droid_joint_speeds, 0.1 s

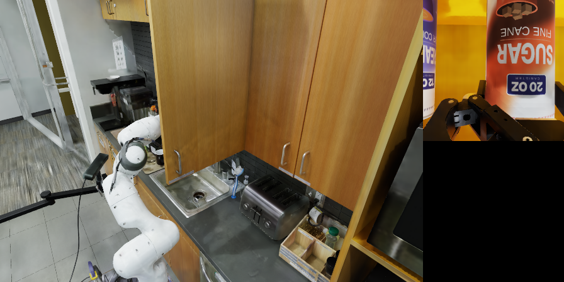R joints -83 -44 87 -82 21 149 24, 695 374 639, 93 -4 -37, 5 100 1, 76. Camera -208 -630 1096, 55 69 -46, 78 -62 0

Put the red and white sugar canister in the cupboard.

[0.00, 0.00, 0.00, 0.00, 0.00, 0.00, 0.00, 0.59]
